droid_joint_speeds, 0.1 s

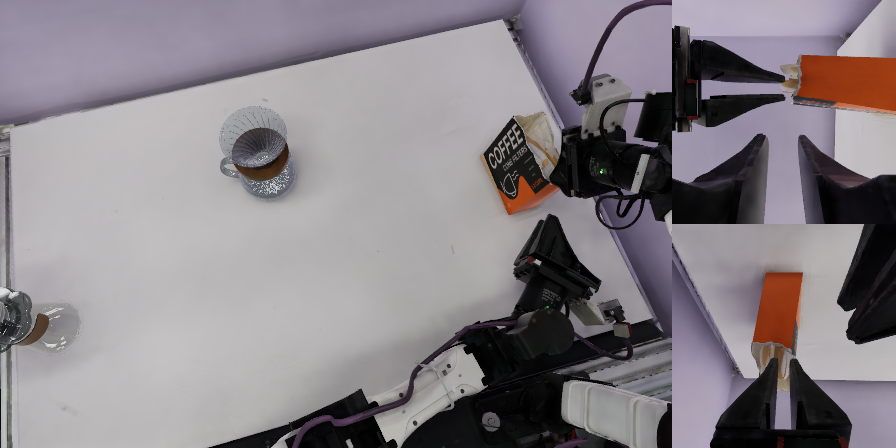R joints -24 84 68 -41 -14 -21, 334 -419 161, 60 1 -80, -3 100 -1, 10. L joints -79 168 142 30 -32 93, 260 -379 142, 69 -72 5, 5 -3 -100, 21. Camera 138 -3 781, 31 -8 -95, -25 -97 0

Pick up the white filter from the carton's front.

[0.01, 0.01, 0.02, 0.00, 0.00, 0.00, 0.88, 0.00, -0.01, -0.04, 0.00, 0.02, 0.02, 0.77]
